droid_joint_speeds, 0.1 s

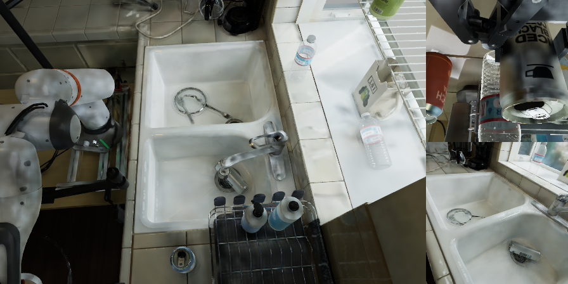R joints -84 40 -11 -85 77 87 54, 222 -667 89, 95 11 -31, -11 99 3, 56. Camera 418 -627 931, 4 45 -89, 100 -9 0

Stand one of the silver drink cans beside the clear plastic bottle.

[-0.01, 0.02, 0.01, 0.02, 0.00, -0.03, 0.03, 0.35]
